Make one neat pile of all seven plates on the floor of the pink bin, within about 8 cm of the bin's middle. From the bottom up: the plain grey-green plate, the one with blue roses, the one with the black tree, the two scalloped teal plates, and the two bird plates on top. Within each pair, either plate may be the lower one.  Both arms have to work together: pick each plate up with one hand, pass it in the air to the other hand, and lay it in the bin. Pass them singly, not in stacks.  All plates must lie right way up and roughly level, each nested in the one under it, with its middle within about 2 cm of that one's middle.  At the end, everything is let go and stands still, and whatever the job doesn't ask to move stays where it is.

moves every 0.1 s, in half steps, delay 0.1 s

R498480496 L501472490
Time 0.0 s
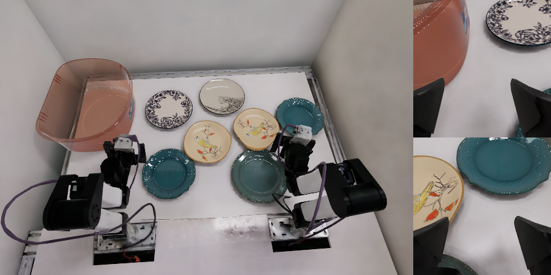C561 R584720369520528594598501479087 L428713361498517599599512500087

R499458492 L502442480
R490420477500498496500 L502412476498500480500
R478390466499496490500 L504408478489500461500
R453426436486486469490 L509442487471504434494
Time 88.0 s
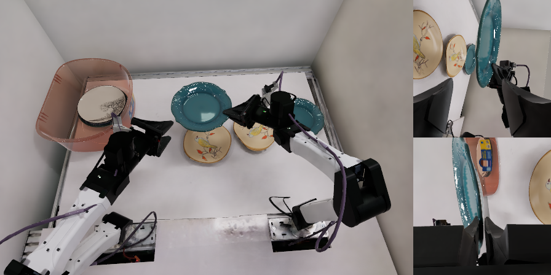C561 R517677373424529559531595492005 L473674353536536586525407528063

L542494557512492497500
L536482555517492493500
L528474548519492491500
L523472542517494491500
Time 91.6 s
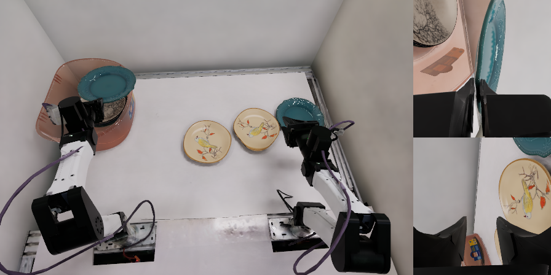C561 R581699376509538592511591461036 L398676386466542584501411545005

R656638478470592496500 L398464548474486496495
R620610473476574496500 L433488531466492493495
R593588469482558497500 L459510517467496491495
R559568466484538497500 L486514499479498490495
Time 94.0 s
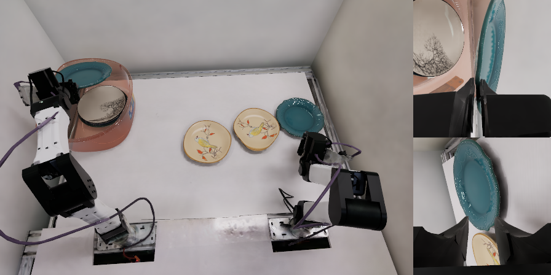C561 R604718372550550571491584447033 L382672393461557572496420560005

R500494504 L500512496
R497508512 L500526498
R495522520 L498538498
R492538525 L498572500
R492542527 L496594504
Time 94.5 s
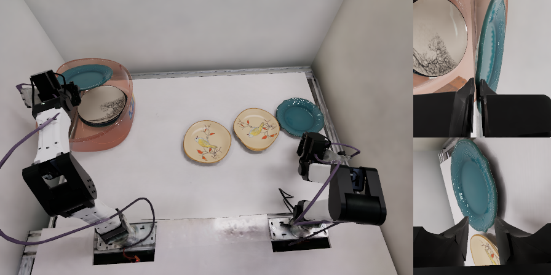C561 R604723373549552570491583444033 L382677393461559571495422562005

R494530530510500499500 L495614508
R498518528514502499500 L493620514
R500510524516502497500 L488614521506500502495
R501506518514502497500 L486614525506500502495
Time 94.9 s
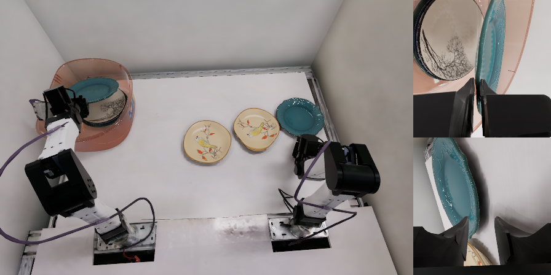C561 R603731375548553569491582443033 L383694391462560571495422563005

R501500514512502497500 L487598519
R501498508510502499500 L491580513
R502498506508502499500 L494558506500500502495
R502502504506502498500 L494546500498500502495
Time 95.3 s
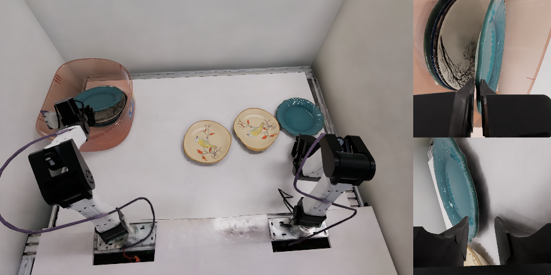C561 R603731377549550572491584447033 L383706392462559571495422563005

R502504504 L495546490490500501495
R503502508 L496554478482500501495
R505500514 L498566472472500498509
R506502523 L498574468464500497500
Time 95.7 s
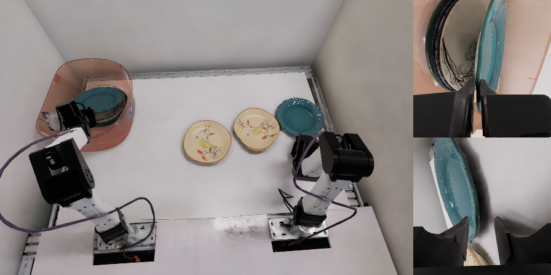C561 R603732378549550572491585447032 L383707391461559571497422563005

R508504529 L499584466458498495514
R508506531 L499590466452498494500
R506506529 L496592476450498494500
R506508525 L498602476446500494490
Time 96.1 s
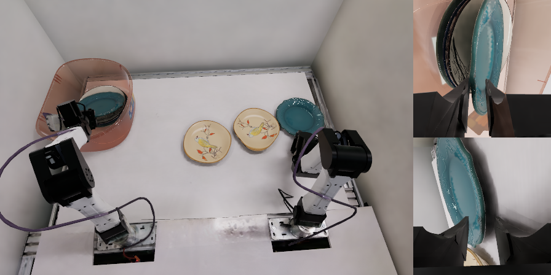C561 R603732383549548573491585449032 L382710390461564566496427568019

R505508518 L502598474450500492490
R505512514 L508590473454502493492
R505512508 L512578475462502493500
R506512504 L514572477464502495500
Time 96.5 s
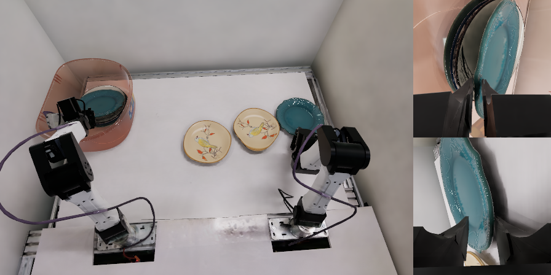C561 R603732386549548573491586450032 L380714391461569560494432574009

R504512500496500500492 L514574477466502495500
R504514498496500500492 L514574479466502495500
R504516498496500500470 L514574479466502493500
R504510500498500500475 L513574481466502493500
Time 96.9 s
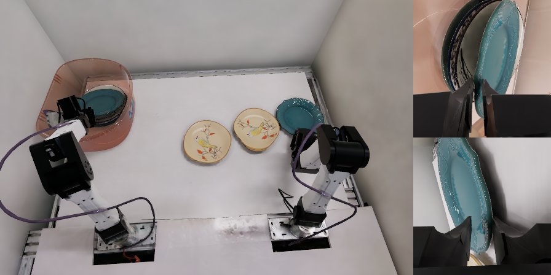C561 R603733386549549572491585448016 L380713392460569560494433574009

R506506502498500498485 L516574479466504493500
R504518494492500497494 L518574477466504493500
R503524488490500497495 L518576475466502493500
R503524488490500497495 L518576473466504493500
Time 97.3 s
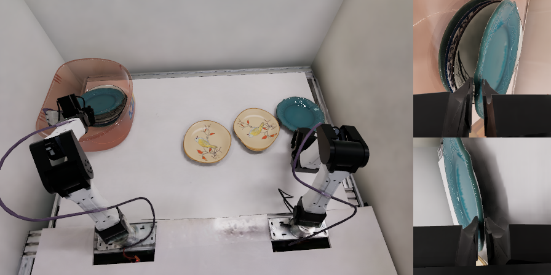C561 R604731388549546574491587452006 L380713393460569560494433574009

R505512492492500497495 L518578473468504494500
R508498497494500498495 L518578471468504494500
R514466505502500496495 L518574471469502492500
R519436515510500495495 L518564469473502492500
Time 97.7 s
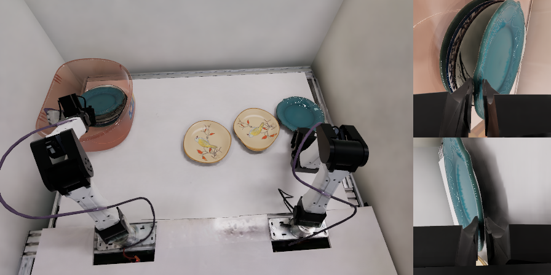C561 R604731388549546574491587452006 L380717393460571557495436576012

R521398520519500493495 L516548469477502492504
R518372521527500492500 L516538469480502495500
R512340527539500493500 L514530471481502493519
R505304535553498494500 L503510482490498495517
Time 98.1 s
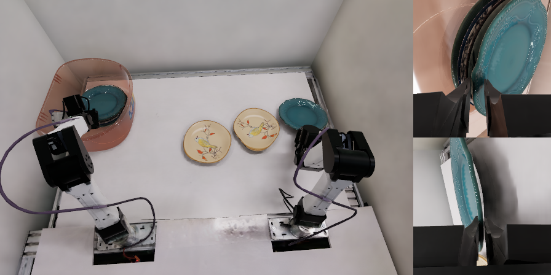C561 R607725386551547572494586449005 L383723391463578551495444583019

R489282537563494495496 L494486494500496498513
R475276534564490497496 L492478497
R434298521558480498496 L490462493
R395322508550468502496 L491446489506496500500
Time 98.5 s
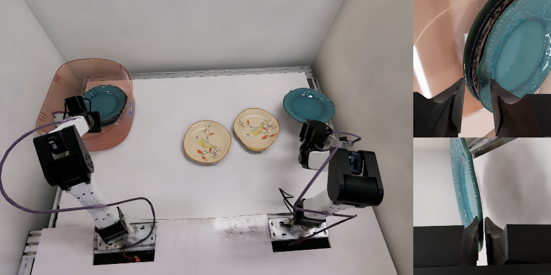C561 R606707386551536578498591459005 L383724389464580548495447584031

R350350495542456503496 L491408485508496503500
R329372479534450505496 L492374479512496503500
R322394467527448508496 L489328483522496504516
R325410457521448508496 L487302487530496504516
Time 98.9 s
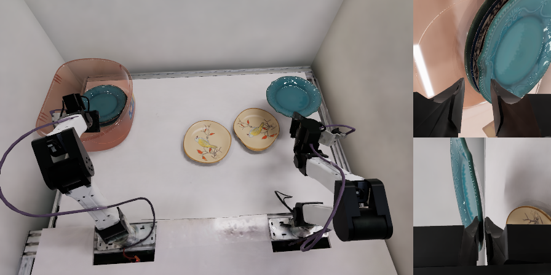C561 R581694383529531590508593465005 L384714388464579549495446584035

R329418453519450509496 L499304482532500500526
R333418453519454511496 L510318475532502498516
R335408457519456513496 L543356459531510494513
R334392463523458518496 L574382449531518490500
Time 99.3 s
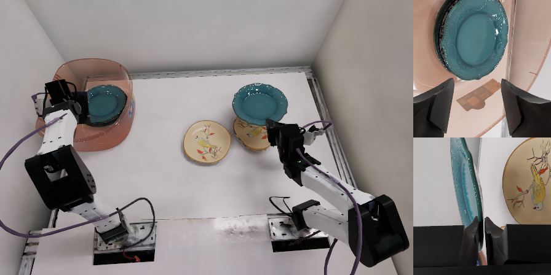C561 R554696373502538592522590462005 L385688387463570560499434575062

R332370471526460524496 L613414438531530488500
R327356477528460530496 L642448426529538484500
R335362482526464532496 L664472426529544482500
R347374482522468534496 L670472433533548482500
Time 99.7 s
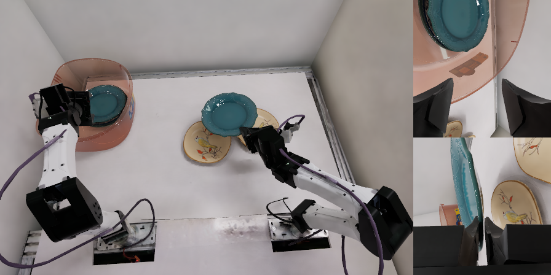C561 R529691365478541589534588468005 L403678376475564573506426567062

R384384491520478534496 L665464438537546485500
R412388497519486536496 L663456440539546485500
R443390506519494536496 L663454442539544483500
R457390511521498538496 L659456442540544481500
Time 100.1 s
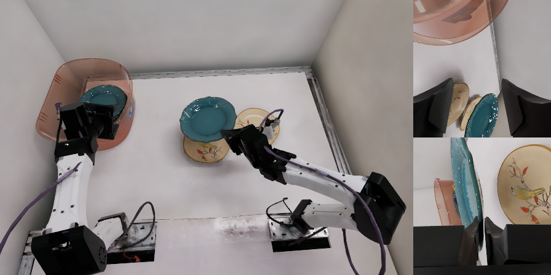C561 R517690361469543585539587470005 L428674365497554584518417553062

R465390513521500540496 L657460440538542479500
R465392513521500540496 L655462439536542479500
R467392516521500540496 L639462444534536478500
R467390516521500540496 L620462453530530480500
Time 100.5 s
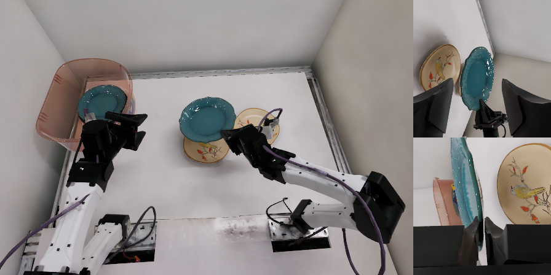C561 R517690361469543585539587470005 L455670354525540588525409534062

R467394516521500538496 L578470472523516484500
R473408512522500534496 L549476488519506485500
R481426509518500527496 L516484501513498487500
R489444507516500521496 L502488506511494489500
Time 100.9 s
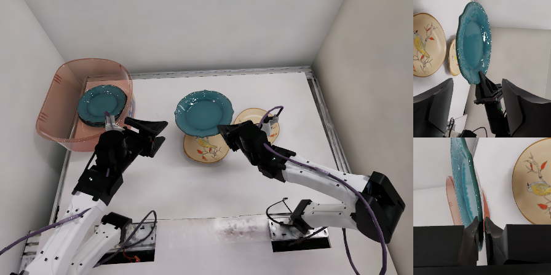C561 R513682362466537586530592473005 L467667349536533587525407525062

R494456506513500515496 L493488508509494489500
R496466506511500511496 L494490506509494491500
R498480504508500507496 L496492504507496490500
R500494502 L496494504507496490500
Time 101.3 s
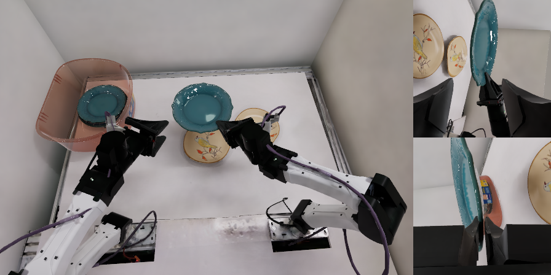C561 R512676363463530588523595478005 L467667349535532588524406524062

L498492502507496492500
R502508500 L498490504504498494500
R502512498 L498492504
R502512498 L500496502
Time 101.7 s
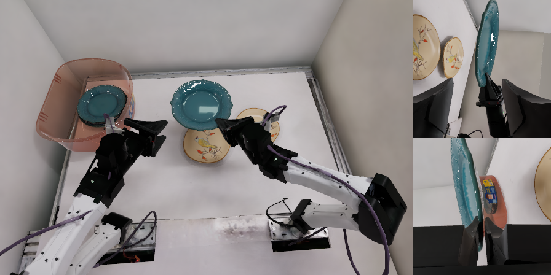C561 R512675363463528589522595479005 L467666350535528589520405522062

R504512498
R502512498
R502512498
R502512498
R502512498
R502512498 L508504503
R502512500 L513506509
R502512498 L532510524500500504500
R502510500 L547510538502498506500
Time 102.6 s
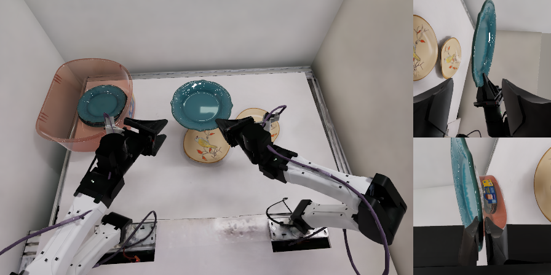C561 R512676363463528589522595479005 L468666350535528589521405522063

R502508500 L555514548502498506500
R502504500 L546508554506494504500
R502504500 L534496555510492501500
R502504500 L528484552514492497500
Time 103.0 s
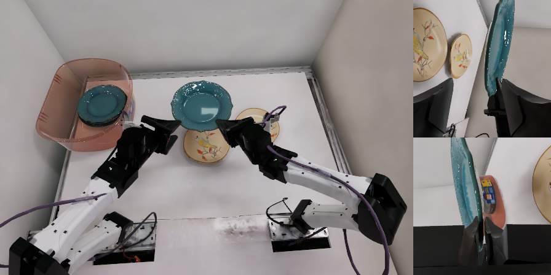C561 R512676363463528588523595479005 L477676356535537586527408528063

L523476546516492495500
L519478538514494495500
L512472525512496495460
L507468517510496495460
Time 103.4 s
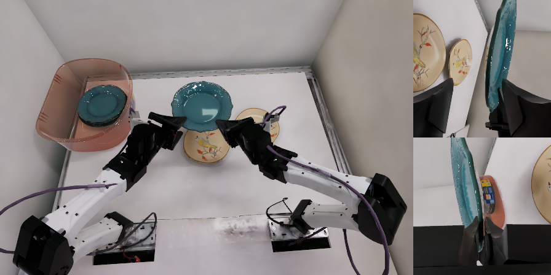C561 R512677363463529588523595479005 L480678361534534588526407526053

L503470510508496495460
L503474508508496497475
L503476508506496496479
L502480506506496498492
